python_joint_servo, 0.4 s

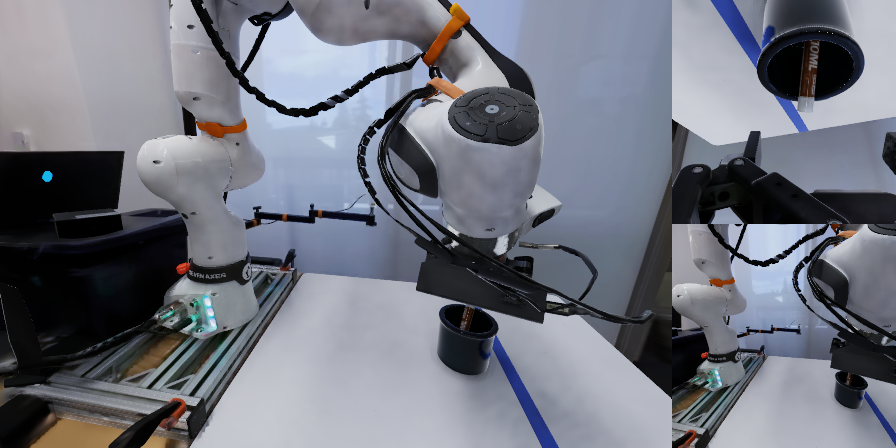R joints -16 6 -2 -137 56 130 -129, 505 -28 177, 22 59 -77, -93 36 1, 89. Camera 339 -498 414, -17 95 -28, 98 17 0
arm.servo_j([-0.271, 0.111, -0.030, -2.387, 0.981, 2.277, -2.251])
arm.gripper.move(0.089)

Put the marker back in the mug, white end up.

arm.servo_j([-0.268, 0.118, -0.033, -2.382, 0.981, 2.279, -2.253])
